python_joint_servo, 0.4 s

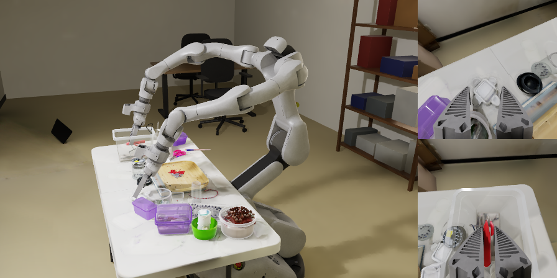R joints 33 -38 -138 -55 137 -44 -12, 681 -369 98, 34 -3 -94, -7 -100 0, 29. L joints -6 23 91 -49 -82 48 -3, 724 114 41, 41 -22 -89, -48 -88 -1, 91. Camera 958 1691 856, -32 -88 -34, -94 34 0
right.servo_j([0.573, -0.658, -2.415, -0.966, 2.389, -0.766, -0.214])
right.gripper.move(0.029)
left.servo_j([-0.097, 0.394, 1.596, -0.849, -1.426, 0.840, -0.047])
left.gripper.move(0.091)

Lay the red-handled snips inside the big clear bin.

right.servo_j([0.572, -0.658, -2.415, -0.965, 2.388, -0.767, -0.210])
right.gripper.move(0.023)
left.servo_j([-0.094, 0.396, 1.596, -0.852, -1.426, 0.839, -0.046])
left.gripper.move(0.092)
